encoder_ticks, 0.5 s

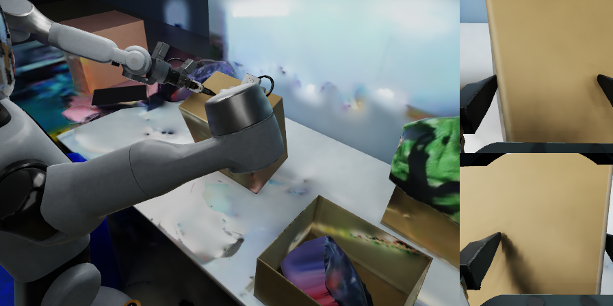R joints -123 -52 79 96 134 -3 18, 692 -77 362, 75 38 -54, 31 -92 -22, 98. L joints 121 47 -79 -99 -132 4 -21, 683 135 363, 77 -33 -54, -26 -94 21, 98. Camera -46 -680 924, 57 55 -61, 70 -72 0
651,1455,2947,3144,3574,2016,2255,98,3420,2580,1152,922,545,2091,1804,98

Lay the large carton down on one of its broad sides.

692,1539,2942,3419,3546,2115,2444,98,3375,2491,1160,652,566,2006,1611,98
